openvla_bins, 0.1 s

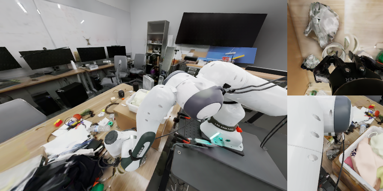R -160 479 607, 1 80 59, -49 52 -70, 42. Camera 789, 2 -82 -58

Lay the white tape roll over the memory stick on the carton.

128 128 128 128 128 128 106
